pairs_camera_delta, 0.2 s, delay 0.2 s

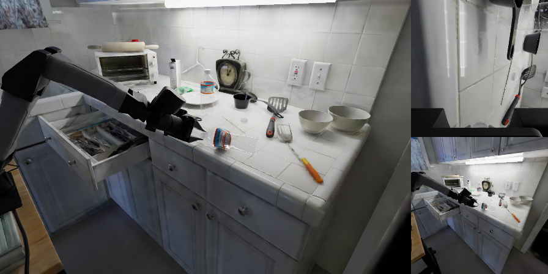R -13 -7 765, 52 18 84, 34 -94 -1, 23. Camera 388, 0 -88 -47

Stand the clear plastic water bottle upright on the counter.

position x=+5 y=-61 z=-31 rotation rx=+14.2 ry=+4.5 rz=+10.8 grip=-6
